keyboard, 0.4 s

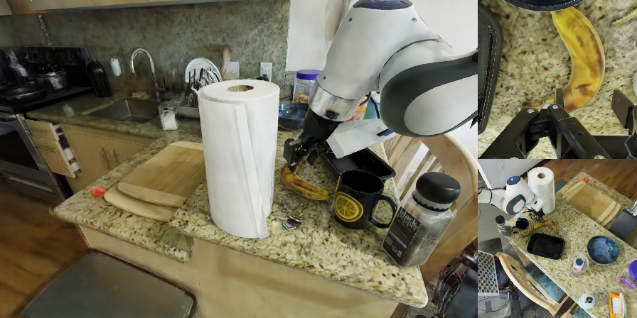R 144 311 477, -15 95 28, -89 0 -46, 53. Camera 388, -2 52 85, 100 3 0

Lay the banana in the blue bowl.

> f1 x1
